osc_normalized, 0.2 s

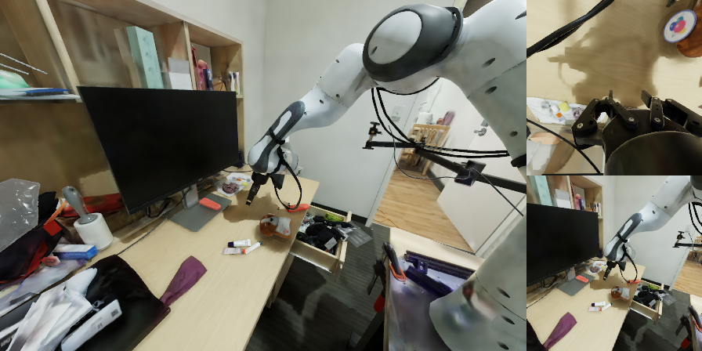R 683 -143 55, 29 14 -95, -39 92 2, 66. Camera 268 378 520, 49 -74 -45, -82 -57 4

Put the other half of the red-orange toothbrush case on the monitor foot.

[-0.121, -0.103, 0.008, -0.008, 0.003, 0.075, -0.50]
